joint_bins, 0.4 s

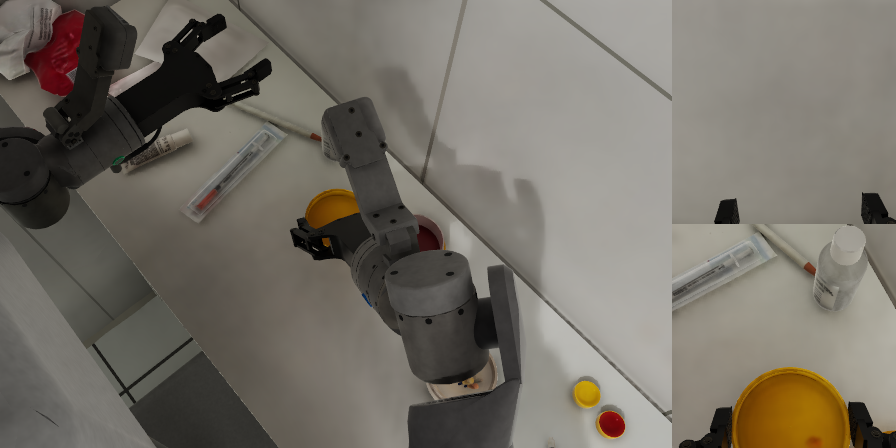R joints 25 36 -49 -116 24 56 26, 342 45 68, 21 67 -71, 95 -31 -1, 68. L joints 44 31 12 -128 -14 -13 27, 368 241 132, 100 2 0, 2 -100 0, 72. Camera 144 -191 699, 27 33 -90, 77 -64 0

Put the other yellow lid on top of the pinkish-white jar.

126 173 147 135 139 93 159 207 128 128 128 128 128 128 128 255
